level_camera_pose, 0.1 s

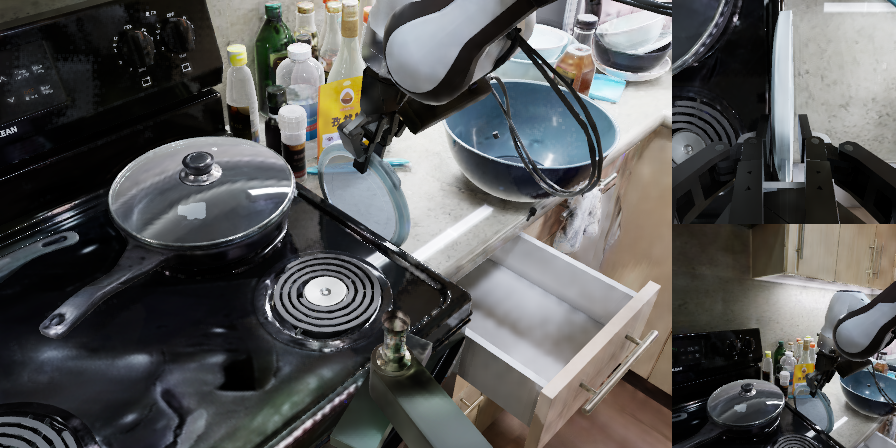R 46 492 752, -16 97 18, 73 -1 68, 26. Camera 667, 0 63 78, 100 0 0
R511623438484597518573499568026

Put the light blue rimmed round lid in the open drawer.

R511623439483597519573500568000
